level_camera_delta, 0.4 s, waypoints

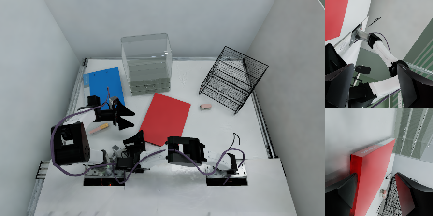R -114 922 328, -15 36 92, -6 -93 35, 62. L -149 795 375, 95 22 20, 14 -93 34, 71. Camera 965, 0 88 48, 100 0 0

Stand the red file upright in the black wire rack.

R498500509499500500501 L500500500500500500499
